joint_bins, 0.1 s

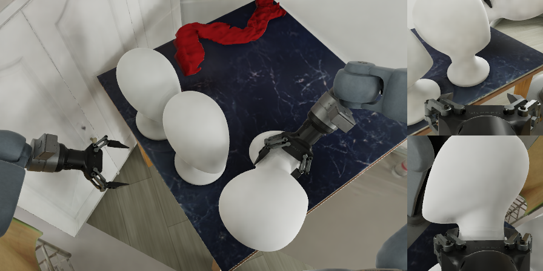R joints -58 -5 5 108 27 38 -56, 295 -248 170, -5 72 -69, 82 43 38, 88. L joints -28 -69 98 -42 -76 -34 78, 536 33 118, -33 -74 -59, -87 48 -11, 102. Camera 135 55 938, 39 -26 -88, -55 -83 0

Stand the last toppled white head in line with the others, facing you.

129 149 115 117 146 126 125 119 128 128 128 128 128 128 128 255
